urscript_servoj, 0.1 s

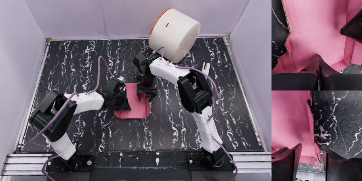R joints 37 130 104 -61 -5 38, 320 -26 25, -1 10 -100, -1 -100 -10, 46. L joints -35 97 46 -5 9 -39, 267 58 18, 38 -45 -81, -7 -88 46, 0. Camera -183 21 946, 51 0 -86, -1 -100 0
servoj([0.6382, 2.2744, 1.8163, -1.0681, -0.0948, 0.6650]) # right
rq_move(128) # right
servoj([-0.6125, 1.6928, 0.8022, -0.0842, 0.1534, -0.6861]) # left
rq_move(255) # left

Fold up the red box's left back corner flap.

servoj([0.6395, 2.2874, 1.8153, -1.0617, -0.0981, 0.6556]) # right
servoj([-0.6145, 1.6985, 0.8035, -0.1159, 0.1378, -0.6780]) # left
